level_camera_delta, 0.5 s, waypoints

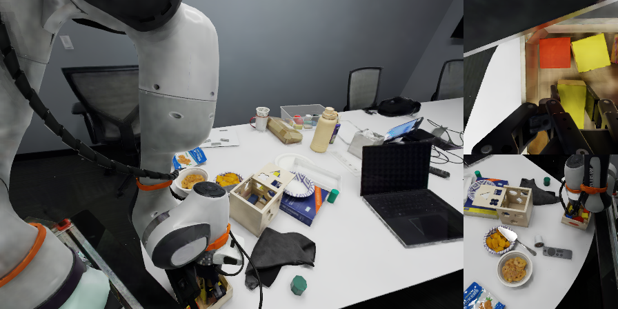R -57 619 193, -6 97 -23, -58 16 80, 31. Camera 644, 1 59 81, 100 -2 0

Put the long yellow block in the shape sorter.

R491417512497499513470
